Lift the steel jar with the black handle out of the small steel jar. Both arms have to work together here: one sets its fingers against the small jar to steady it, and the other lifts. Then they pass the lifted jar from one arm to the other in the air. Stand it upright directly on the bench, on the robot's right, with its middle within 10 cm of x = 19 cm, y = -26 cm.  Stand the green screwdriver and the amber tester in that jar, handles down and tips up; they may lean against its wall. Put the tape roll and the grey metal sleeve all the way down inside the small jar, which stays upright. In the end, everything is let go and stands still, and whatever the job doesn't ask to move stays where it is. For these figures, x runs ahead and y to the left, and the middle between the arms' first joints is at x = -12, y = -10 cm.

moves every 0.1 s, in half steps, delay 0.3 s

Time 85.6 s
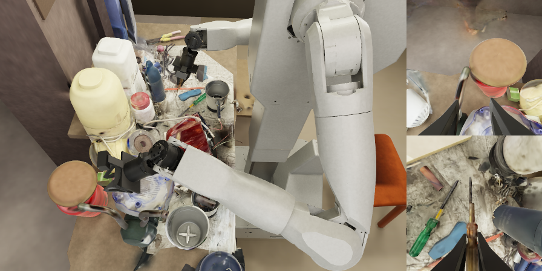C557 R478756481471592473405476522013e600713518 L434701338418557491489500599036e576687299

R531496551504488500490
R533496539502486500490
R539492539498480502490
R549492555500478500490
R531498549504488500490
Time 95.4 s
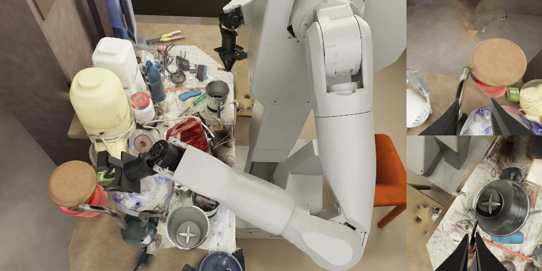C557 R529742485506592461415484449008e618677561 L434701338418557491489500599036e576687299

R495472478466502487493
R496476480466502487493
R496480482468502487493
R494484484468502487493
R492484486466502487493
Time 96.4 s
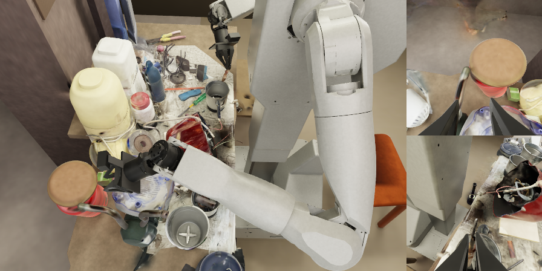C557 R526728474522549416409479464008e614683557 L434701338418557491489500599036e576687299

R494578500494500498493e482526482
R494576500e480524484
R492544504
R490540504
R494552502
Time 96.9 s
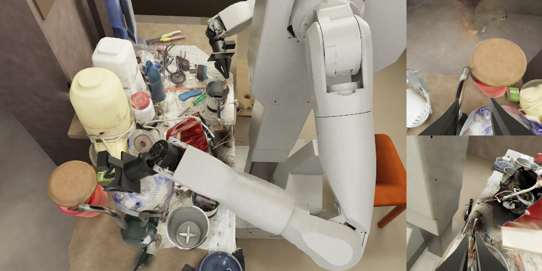C557 R526742472525535410408480467008e611689552 L434701338418557491489500599036e576687299

R496540498
R500532498
R500526498
R500518498500500500518
R500508500500500500518
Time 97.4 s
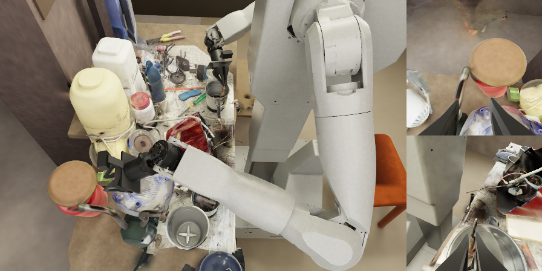C557 R525752473524537410408480467008e609693549 L434701338418557491489500599036e576687299

R502502500500500500514
hold
hold
hold
hold
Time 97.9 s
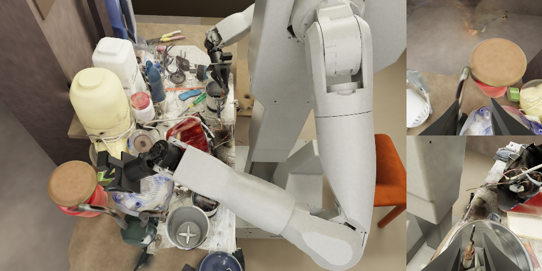C557 R524755474524536410407480468024e608693549 L434701338418557491489500599036e576687299

R498490512
R495480524
R497464526
R497456528e493464544
R502470516e495474532
R502492510
hold
R504502498
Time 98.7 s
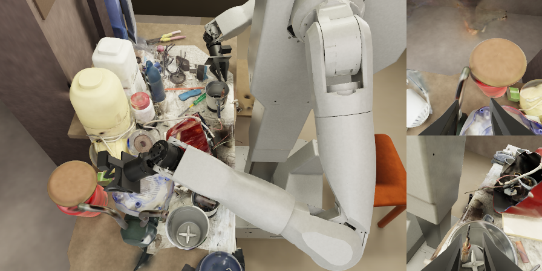C557 R523747478524536410408479467024e608690553 L434701338418557491489500599036e576687299

R504502498
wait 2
R496498508510508504500
R486496516522518509500
R486494520528522513500
R490492518528520511500
R492494514526520509500
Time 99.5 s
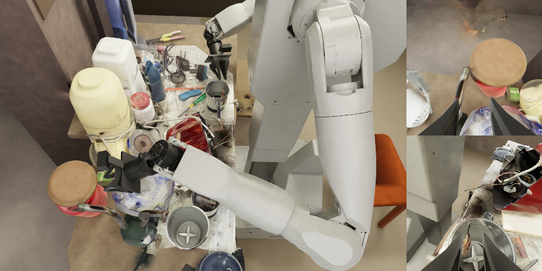C557 R521747480517544412406479472024e610688555 L434701338418557491489500599036e576687299

R488496514526522511500
R482498512526524509500
R482500510526524505500
R476502507526524503505
R470502507526526503505
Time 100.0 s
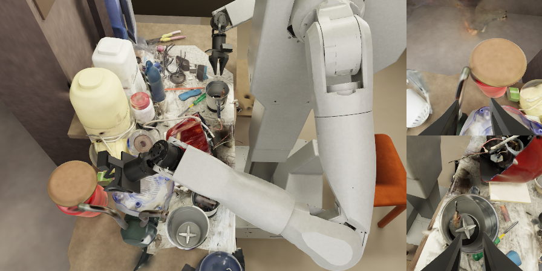C557 R516747485495566425404475485024e620684553 L434701338418557491489500599036e576687299

R464504503526528503500
R462506501526528501500
R462508497524526499500
R456506497522528499500
R450506497522528499500
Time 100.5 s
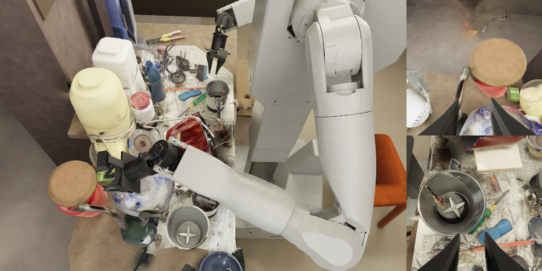C557 R510750487479582447403477502028e623686548 L434701338418557491489500599036e576687299

R450508495522528499500
R450508495522528497500
R450510495522530495500
R448510493522530495500
R448512493522530495500
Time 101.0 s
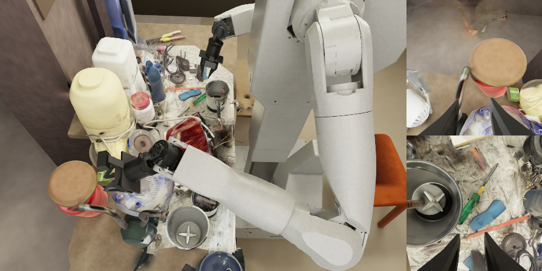C557 R501753487472592472405477521028e617695541 L434701338418557491489500599036e576687299

R448514493520530494500e447554439
R448516493518530494500e448556425
R452520483514534492500
R455522475510534490500
R461524475504532486500e468556349
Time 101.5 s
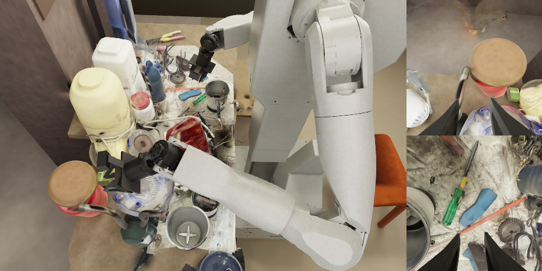C557 R491758487474597499412477541028e605706530 L434701338418557491489500599036e576687299

R465534475500536482500e473554311
R481532466496528482500e482540330
R489532458488526482500e482530340
R493530458482524480500e481522356
R499530462480522482500e483514372
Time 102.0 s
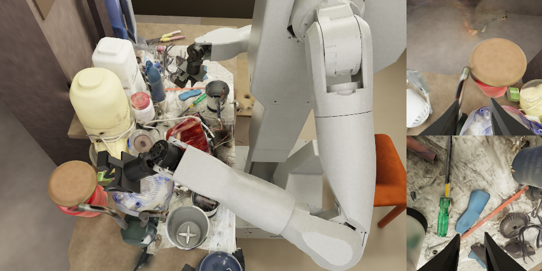C557 R486763483484598507420482557028e599716508 L434701338418557491489500599036e576687299

R499522470484514488500e487508394
R499514474486510490500e490502412
R501510478488508492500
R500508482490506494500
R500508494492506494500e489498444
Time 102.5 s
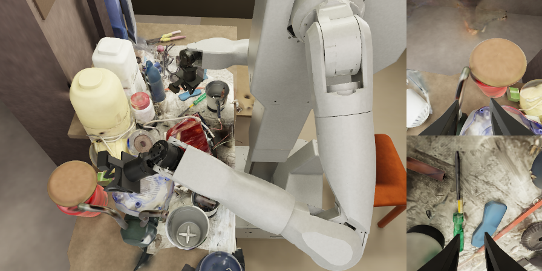C557 R486769477495600498428498569028e596719485 L434701338418557491489500599036e576687299

R500510496492506494500e489496438
R498510484490506494500
R497504476490502496500
R496500494
R496498504e498498488
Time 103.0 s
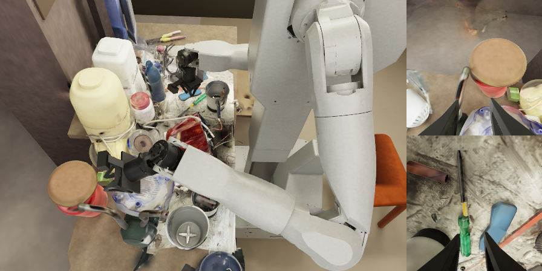C557 R487772475500600491432507573028e595719474 L434701338418557491489500599036e576687299

R496498506e498498490
R496498504
R496498502
R496498502
hold
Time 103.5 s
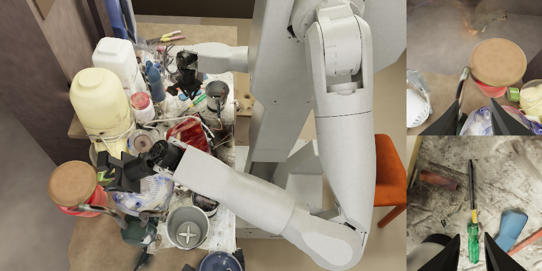C557 R487772474501599489432509573028e594718470 L434701338418557491489500599036e576687299

hold
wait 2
R502528500502500498500
R504556500504500496500
R508566498502500494500
R508560494
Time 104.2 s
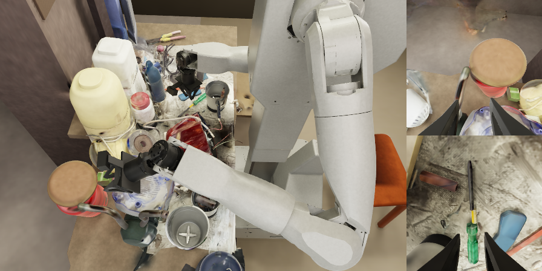C557 R486773474501599490432508573028e593718470 L434701338418557491489500599036e576687299

R502540498
R500526498
R500520496
R500520500
R500514500500500498472
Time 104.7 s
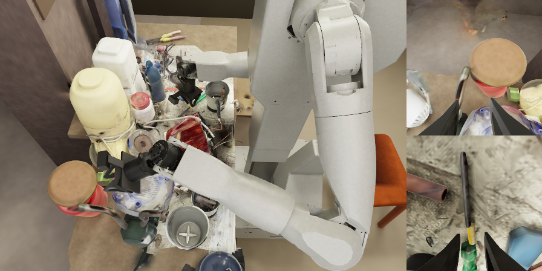C557 R487786474504599491432509573028e592718469 L434701338418557491489500599036e576687299

R502506500500500498472e498502508
R504504498500500498485
R504502500500500498493
R504502500500500498493
R504502500500502500493
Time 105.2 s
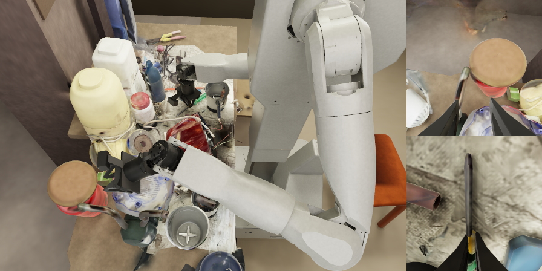C557 R486787474503600491432509573008e591718468 L434701338418557491489500599036e576687299

R500474504
R496442508
R492424512
R484422518
R488452512
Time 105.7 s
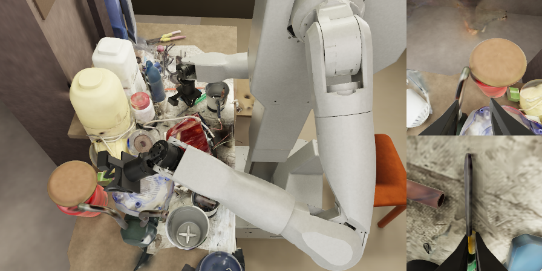C557 R488784473505599489433511573008e591719470 L434701338418557491489500599036e576687299

R490480504e494500496
R494496500e496500490
hold
hold
hold
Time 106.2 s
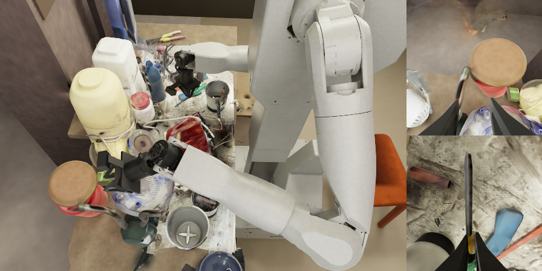C557 R486773475504599490433510573008e591719473 L434701338418557491489500599036e576687299

hold
R498472508488490508493
R496446518476484517493
R497432528472482521493
R501436536474482521493e524502573
R501436528474480519493e522500587
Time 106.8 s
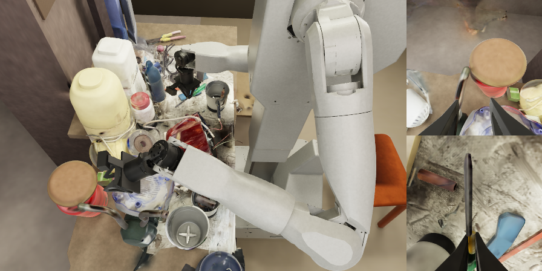C557 R485768474500598480427513567008e592719475 L434701338418557491489500599036e576687299

R503434532474480519493
R503436532474480521493
R505440522472482519493e520492574
R514444502468482517493e526490583
R520446508468480517493e528488583
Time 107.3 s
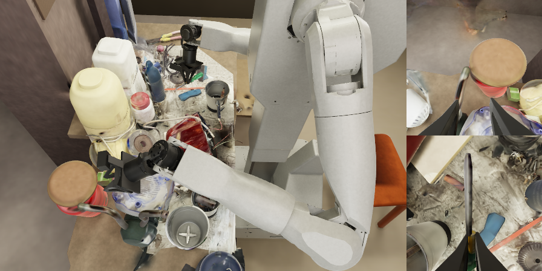C557 R483752484487590458415512552008e596719489 L434701338418557491489500599036e576687299

R524452515472484515493
R526458503470486513493
R531458477464484513493e533486535
R537462469464484513493e539482545
R547472477466484509493
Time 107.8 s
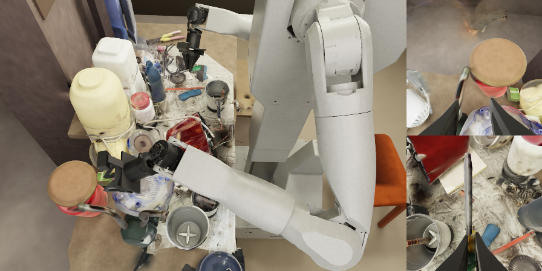C557 R487739484484572432407512535008e601717500 L434701338418557491489500599036e576687299

R548474479466486507493
R547474461462488507493e543482521
R549474451462488507493e547476533
R559488463466486505493
R557494473466486505493
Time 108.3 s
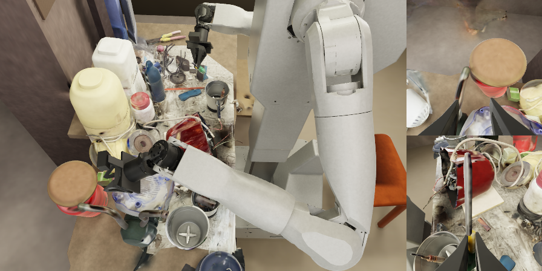C557 R495728474487542410402510519008e609714503 L434701338418557491489500599036e576687299

R543518471468490505493e529482525
R535544475476492505493e523480547
R526574497490494500493e512480564
R516584516
R504552512
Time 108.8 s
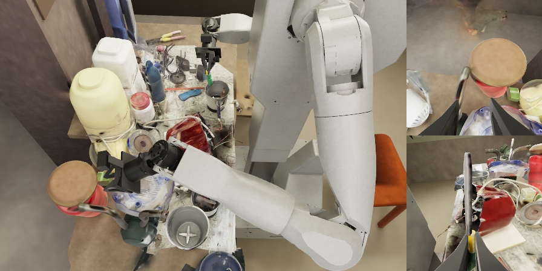C557 R506728464495515401400507506008e616711506 L434701338418557491489500599036e576687299

R502546504e491488550
R502556500e485488560
R504548508e485486560
R502540518
R498526510
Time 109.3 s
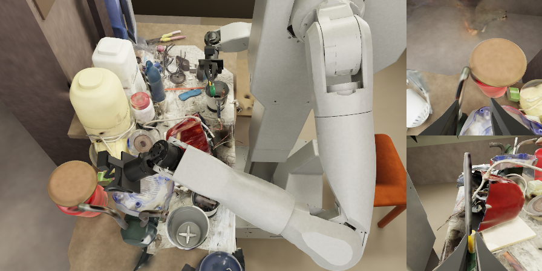C557 R509743464496512401400508505008e616708515 L434701338418557491489500599036e576687299

R498516500500500500523e492496518
R502508496500500498523e496494518
R504502500500498500518
R500498506
hold
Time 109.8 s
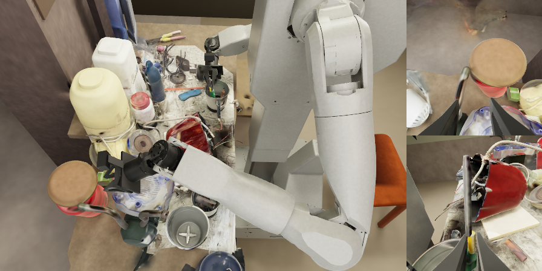C557 R509752467496515401401509505027e613707521 L434701338418557491489500599036e576687299

hold
hold
R502488516
R503476530
R503464546e507472558
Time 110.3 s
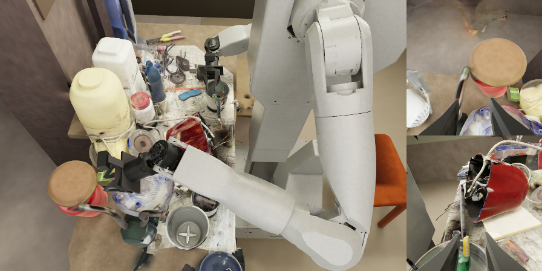C557 R509751467497515401401509505029e613706524 L434701338418557491489500599036e576687299

R505460550e506464570
R505470548502500498521
R503482538502500498521
R503488524500500498512e499478538
R506492516e499476542
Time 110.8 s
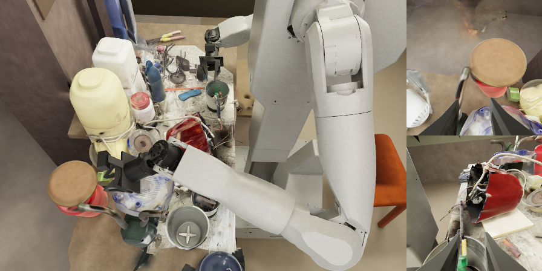C557 R509743478496514401400508505037e614702533 L434701338418557491489500599036e576687299

R506494518
R502494518
R500492514
R502494510e499482528
R502494512e497478532
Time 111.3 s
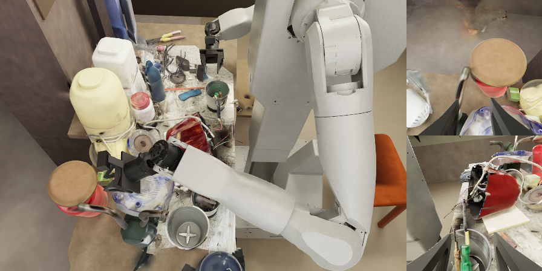C557 R509740483497515401401509505049e614697541 L434701338418557491489500599036e576687299

R502496514
R502498504
hold
hold
hold
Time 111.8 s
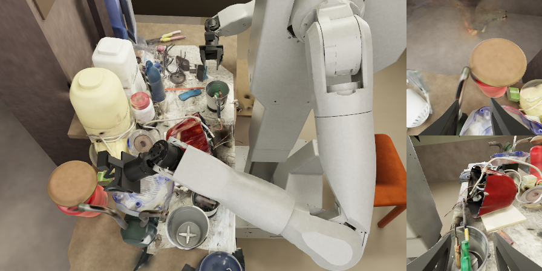C557 R509739485497515401401509505049e614694545 L434701338418557491489500599036e576687299

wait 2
R506496482514498502496
R509492464530498503500
R513486456536494503493
R513484460536494501500
R511490462536494501494
R511492460536496503500
R511502460536496503494
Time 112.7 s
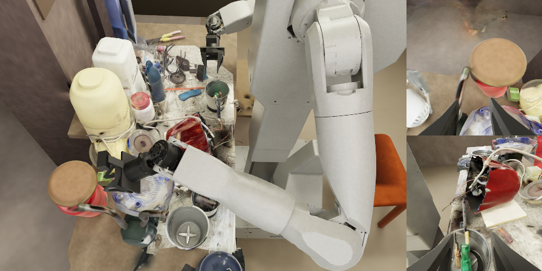C557 R510737477497536407400506505041e615691548 L434701338418557491489500599036e576687299

R509506460536494503500
R505518462536494503494
R495522464538496505500
R493528464538496505495
R495528464532496503500
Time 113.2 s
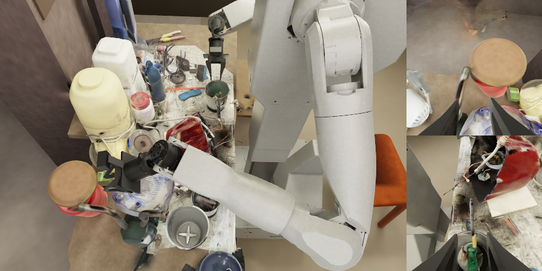C557 R515740467500564423400503503032e613690551 L434701338418557491489500599036e576687299

R490518480520498504500
R488516488512500504500
R490518488510502504500
R494520484508500502500
R498514486
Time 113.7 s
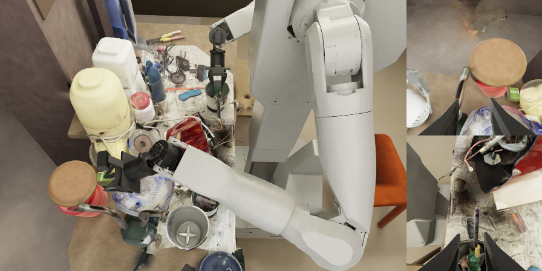C557 R515747460500580440400501500027e606694550 L434701338418557491489500599036e576687299

R492512494
R492512496
R492514496
R496514492
R496514492
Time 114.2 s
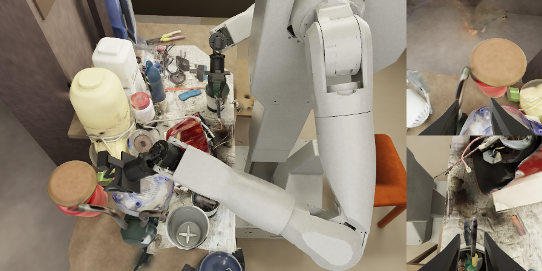C557 R515750456500582442400500500027e604696548 L434701338418557491489500599036e576687299

R494510496
R492504500502502502473
R494500502502502502473
R496500502500500500487
R496502502500500500494
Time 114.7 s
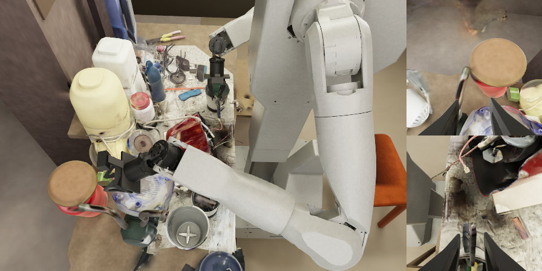C557 R515752454500582443400500500013e604697547 L434701338418557491489500599036e576687299

R496502502500500500494
R496500502502500500494
hold
hold
hold
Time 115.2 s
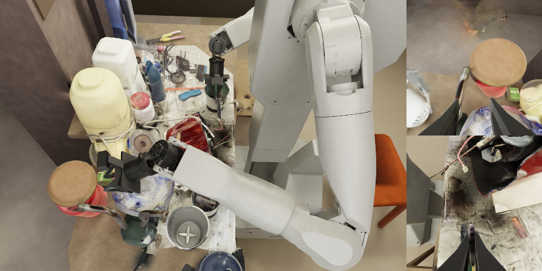C557 R514752454500582443400500500006e604697547 L434701338418557491489500599036e576687299

hold
R498486506492500500494
R498470510484502500494
R498456512474502501494
R506454510468502499494
R508460508464500499494
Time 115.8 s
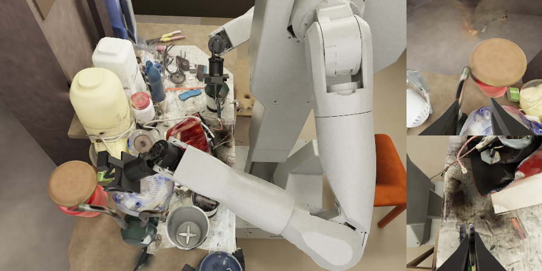C557 R513750455499579439400499501006e605697547 L434701338418557491489500599036e576687299

R506470508464502499494
R506482506464502499494
R508492508466502499494
R510502504474500499494
R508508502480500498494
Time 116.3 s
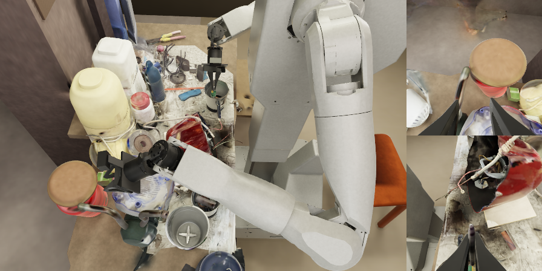C557 R512739458497557418400498503006e611694547 L434701338418557491489500599036e576687299

R504514500488500498494
R502516500494502498494
R504512500
R504506498
R504502498498498500518
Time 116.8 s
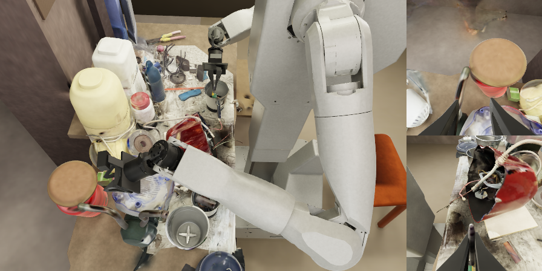C557 R512742459497545411400500503006e614695544 L434701338418557491489500599036e576687299

R502502500498500500518
R502502500498500500515
R504500498
hold
hold
